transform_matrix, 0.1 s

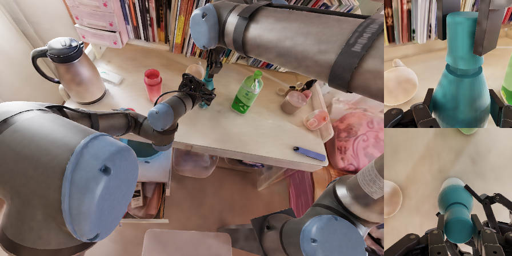R 592 -273 193, 0 0 -100, -100 9 0, 33. L 594 -276 112, 61 -73 -31, -76 -64 0, 63. Camera 114 -38 655, 47 -20 -86, -24 -97 10
right matrix: -0.095 -0.995 0.003 0.592 -0.995 0.095 0.001 -0.273 -0.001 -0.003 -1.000 0.193; gripper: 0.033
left matrix: 0.199 -0.764 0.613 0.594 -0.235 -0.645 -0.727 -0.276 0.951 0.001 -0.308 0.112; gripper: 0.063

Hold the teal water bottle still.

right matrix: -0.272 -0.962 0.003 0.593 -0.962 0.272 0.000 -0.273 -0.001 -0.003 -1.000 0.190; gripper: 0.000
left matrix: 0.198 -0.765 0.613 0.593 -0.235 -0.644 -0.728 -0.276 0.952 0.000 -0.307 0.112; gripper: 0.023
